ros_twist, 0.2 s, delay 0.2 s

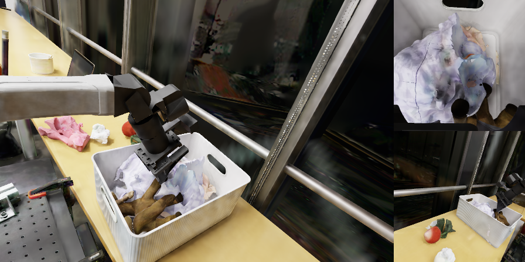R 520 -40 169, 51 3 -86, 6 -100 0, 54. Camera 281 -387 560, 62 62 -49, 77 -60 22

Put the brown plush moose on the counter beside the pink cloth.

twist: {linear: {x: 0.005, y: -0.002, z: -0.019}, angular: {x: 0.00, y: 0.00, z: 0.00}}
gripper: {position: 0.054}
